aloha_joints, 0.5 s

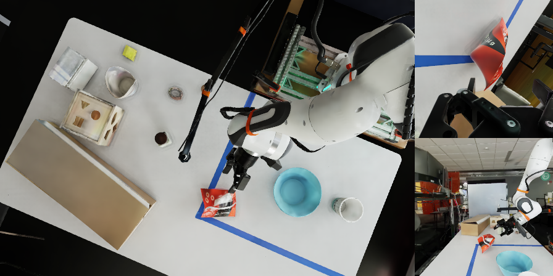R joints -30 11 -8 -147 140 141 -103, 450 -273 119, 81 -13 -57, 56 41 71, 88. Camera 393 -369 1318, -5 -2 -100, -38 93 0
[-0.528, 0.200, -0.132, -2.573, 2.441, 2.461, -1.801, 1.00]

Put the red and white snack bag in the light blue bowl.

[-0.493, 0.434, -0.117, -2.405, 2.542, 2.409, -1.853, 1.00]
